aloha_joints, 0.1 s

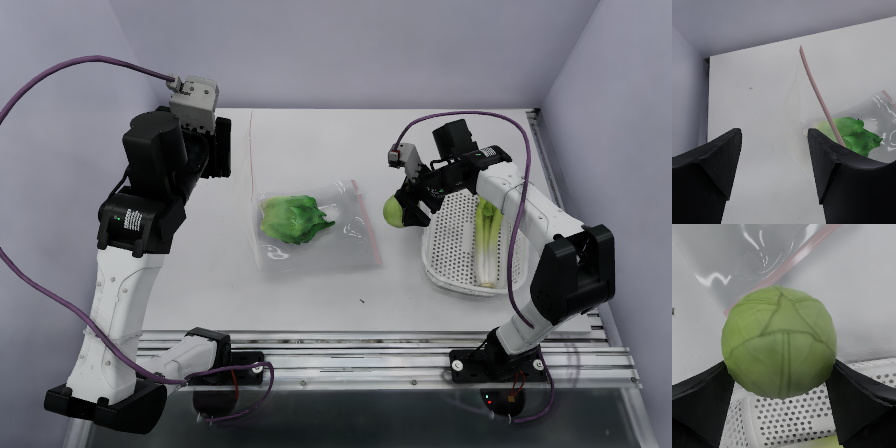R joints 19 92 76 -48 -29 -38, 317 -124 157, 20 59 -79, 91 -41 -8, 71. L joints -14 59 86 -45 -9 6, 296 264 412, 95 -8 -30, -12 -98 -14, 55. Camera -196 51 972, 50 -1 -86, -1 -100 0
[-0.251, 1.032, 1.506, -0.777, -0.163, 0.101, 0.66, 0.340, 1.598, 1.319, -0.832, -0.508, -0.655, 0.84]

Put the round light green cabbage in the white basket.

[-0.251, 1.032, 1.506, -0.777, -0.163, 0.101, 0.67, 0.261, 1.424, 1.209, -0.834, -0.466, -0.625, 0.36]
